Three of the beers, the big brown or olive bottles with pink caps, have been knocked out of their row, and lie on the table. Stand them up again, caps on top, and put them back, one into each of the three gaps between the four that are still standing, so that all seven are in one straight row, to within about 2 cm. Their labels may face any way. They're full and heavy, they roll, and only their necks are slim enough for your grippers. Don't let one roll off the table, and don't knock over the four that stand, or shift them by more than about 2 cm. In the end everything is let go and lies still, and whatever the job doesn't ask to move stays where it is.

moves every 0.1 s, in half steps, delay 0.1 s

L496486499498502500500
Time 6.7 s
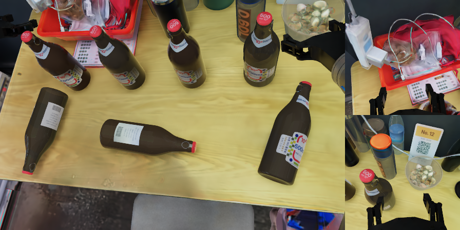C566 R532620332485559580598500519072e519610208 L374625371529561573593499463072e345600246

L493472495498506500500
L487434488496514503500
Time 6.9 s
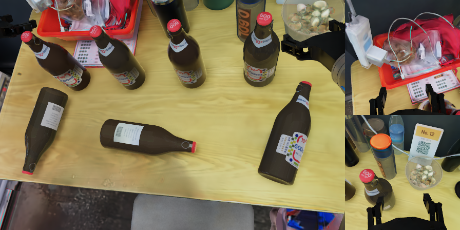C566 R532620332485559580598500519072e519610208 L373624371530562572593499462072e343599247

L482410479495518503500
L487394468495526505500
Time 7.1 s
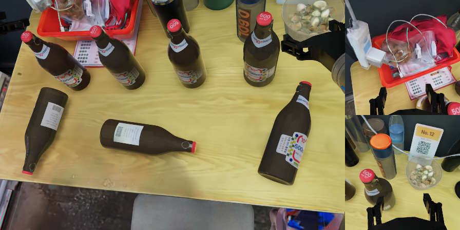C566 R532620332485559580598500519072e519610208 L372617369534564569590498457072e339595248

L498396451491532506500e420398510
L518424439491534508500e431402500
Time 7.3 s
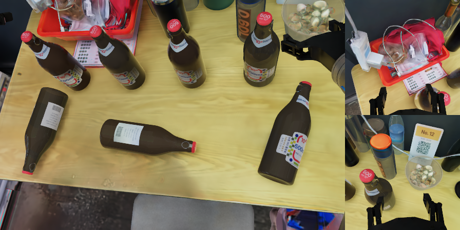C566 R532620332485559580598500519072e519610208 L372607364541566563585497448072e332587249

L535452430492536510500
L567492417488542511500
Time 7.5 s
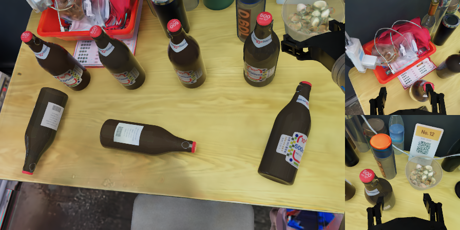C566 R532620332485559580598500519072e519610208 L375600358547569555578497437072e325577249

L581514414488544513500
L591540416489544515500
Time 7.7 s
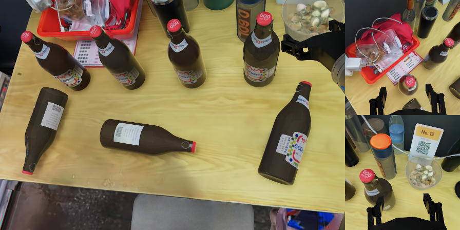C566 R532620332485559580598500519072e519610208 L382599349552573544568497426072e323572249

L594552422491542514500
L597560425491540514500
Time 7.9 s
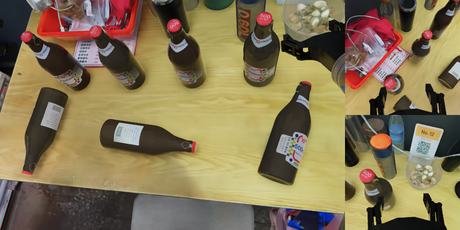C566 R532620332485559580598500519072e519610208 L391604341554578533556497417072e322570250

L600566429491540514500e518504539
L599570433493540514500e526508548
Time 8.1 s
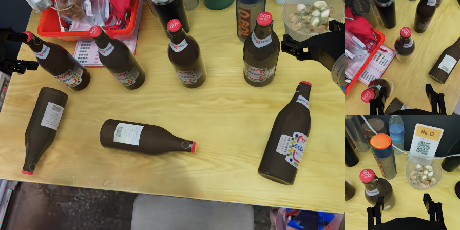C566 R532620332485559580598500519072e519610208 L401611334553581523544497410072e324571253

L598572438493540516500
L600574437493538518500
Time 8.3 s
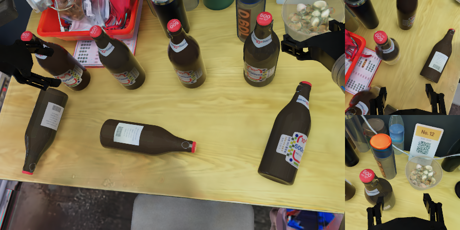C566 R532620332485559580598500519072e519610208 L408616329552584516534497406072e326571257

L598576440493538518500
L596576440495538517500
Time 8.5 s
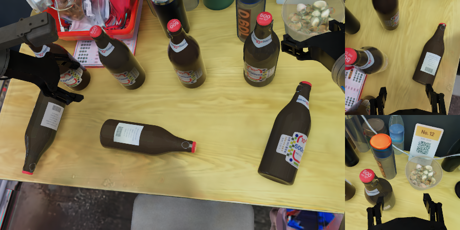C566 R532620332485559580598500519072e519610208 L420626321547588506518497402072e332575264

L595576442496538519500
L595576436498538519500e580506572
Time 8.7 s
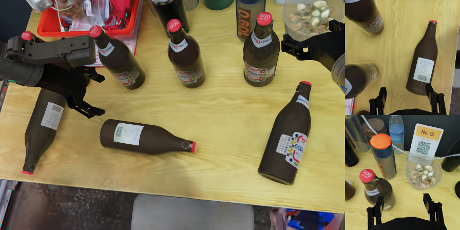C566 R532620332485559580598500519072e519610208 L427632317542591501509497400072e337577269

L593576436500536520500e589502568
L580566439502530518500
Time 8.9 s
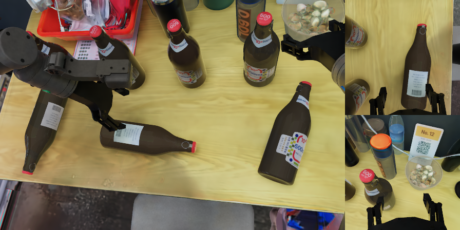C566 R532620332485559580598500519072e519610208 L439642309534594493492495400072e347578278

L574554442501524514500
L551536457500514508500
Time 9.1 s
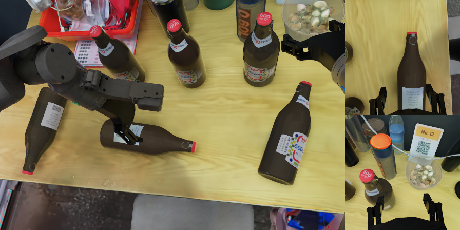C566 R532620332485559580598500519072e519610208 L447648303527596490483495402072e356579282

L533520469501508504500
L512510487
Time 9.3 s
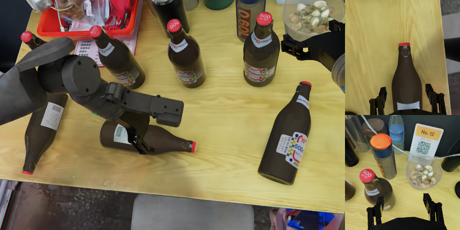C566 R532620332485559580598500519072e519610208 L452651299525596489479494402072e360580284

L507504493
hold
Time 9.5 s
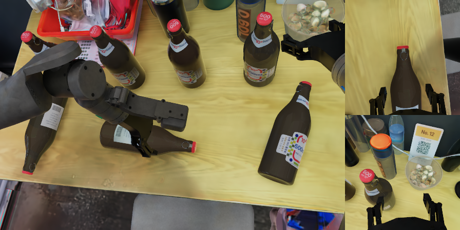C566 R532620332485559580598500519072e519610208 L453652298524596489478495403072e362581284

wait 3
L506516499
L512532498
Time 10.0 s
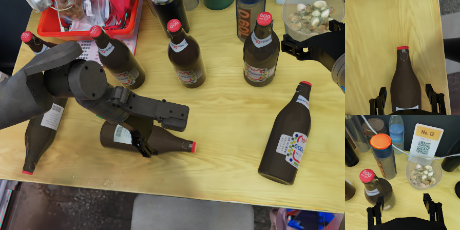C566 R532620332485559580598500519072e519610208 L453652298524596489478495403072e362581284

L536550485
L557560478
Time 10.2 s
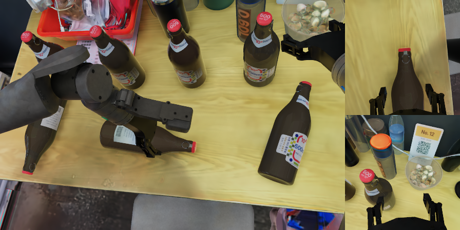C566 R532620332485559580598500519072e519610208 L455656298524597490478495403072e365584284

L558554476
L547546480
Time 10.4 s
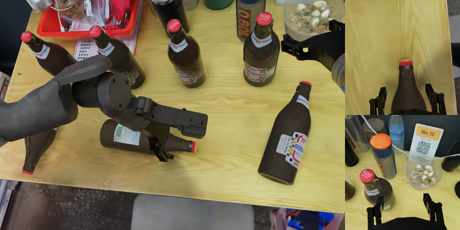C566 R532620332485559580598500519072e519610208 L461662296524597490478495403072e370587283

L532534487
L524526489
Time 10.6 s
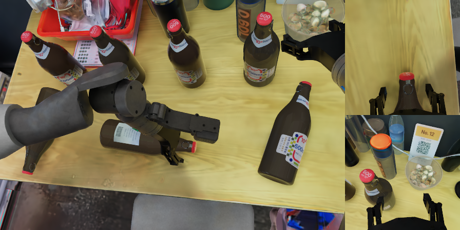C566 R532620332485559580598500519072e519610208 L466666295524597490478495403072e375590282

L513514495500500500460
L507506496500500500460
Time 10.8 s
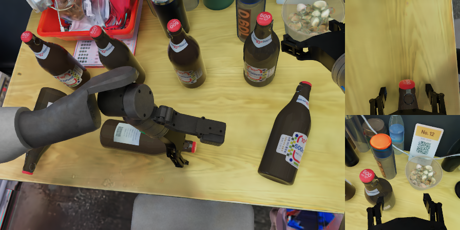C566 R532620332485559580598500519072e519610208 L468668294524597490478495403066e377591281

L502504500500500500460
L502502498500500500460
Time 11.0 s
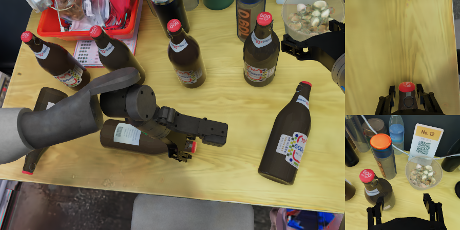C566 R532620332485559580598500519072e519610208 L468668294524597490478495403035e378591281

L500502498500502500471
L500502498500502500472
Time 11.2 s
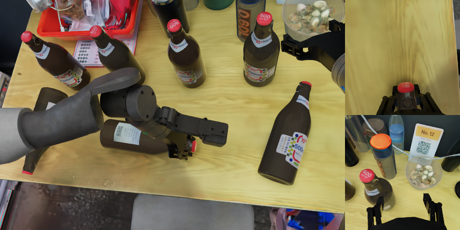C566 R532620332485559580598500519072e519610208 L468669294524597490478495403029e378591281

L500502498500500500472
L498486500499500496490
L498472500498500492490
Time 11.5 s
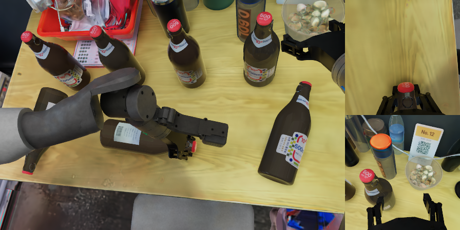C566 R532620332485559580598500519072e519610208 L468668294524596490478495403029e377591281

L491434506497498486490
L488404513496498482490
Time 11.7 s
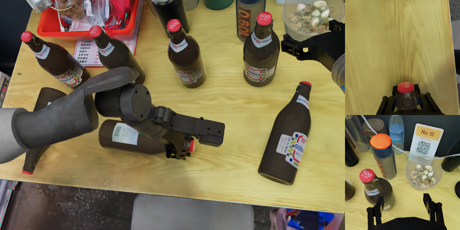C566 R532620332485559580598500519072e519610208 L467665293527596489478495403029e374590281

L476384525500494478490
L469378531502492477490
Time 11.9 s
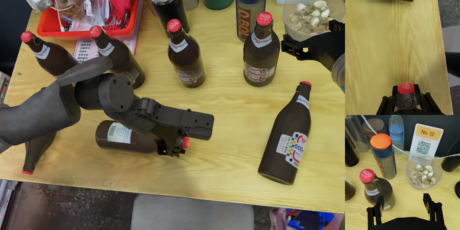C566 R532620332485559580598500519072e519610208 L465656294533594488478495403029e368588281

L453382532502488477490
L445386533503484475490
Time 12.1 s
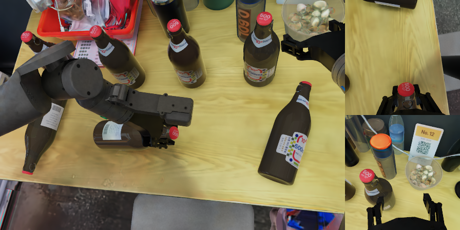C566 R532620332485559580598500519072e519610208 L461644297540591489481496402029e360586280

L431402532503482475490
L424414526503484475490
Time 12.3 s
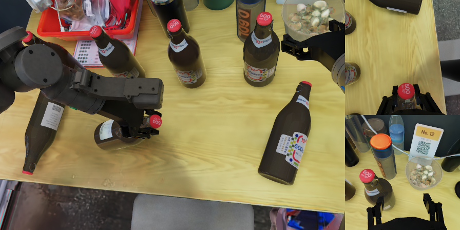C566 R532620332485559580598500519072e519610208 L455634300548587492487498401029e351583276

L427436521502486479490
L432454516501488484490
